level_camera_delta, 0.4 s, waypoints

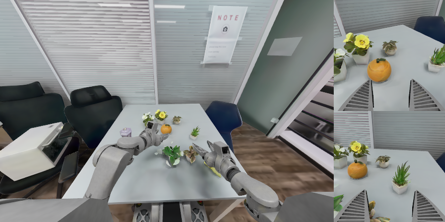R 215 501 404, -17 38 91, 98 0 19, 91. L -30 482 481, 36 52 77, 91 0 -42, 72. Base. Camera 632, 0 53 85, 100 0 0

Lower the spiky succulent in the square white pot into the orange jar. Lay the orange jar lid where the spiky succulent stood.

R511501565496512500505 L507506591492490504495
